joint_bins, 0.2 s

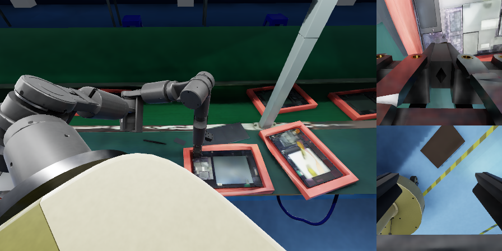R joints -49 60 87 -105 42 140 15, 462 -417 129, 2 1 -100, 3 -100 -1, 78. L joints -127 -67 147 -117 -49 114 -21, 422 317 48, -3 1 -100, -77 -64 2, 0. Torso joints 62. Base. Head 46 47. Camera 99 43 675, 48 48 -74, 71 -71 0

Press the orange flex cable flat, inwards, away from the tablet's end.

128 128 128 128 128 128 128 255 128 128 128 129 129 128 129 0 128 128 128 128 128 128
